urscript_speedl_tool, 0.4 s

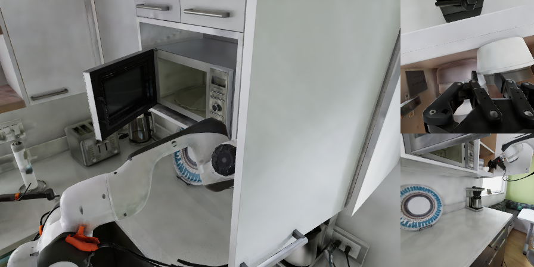R 285 458 729, 68 35 64, -61 -22 76, 34. Camera 1058, 0 48 88, 100 0 0

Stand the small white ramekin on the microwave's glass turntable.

speedl(in_tool([0.008, -0.001, 0.016, 0.00, 0.00, 0.00]), a=5)
rq_move(153)
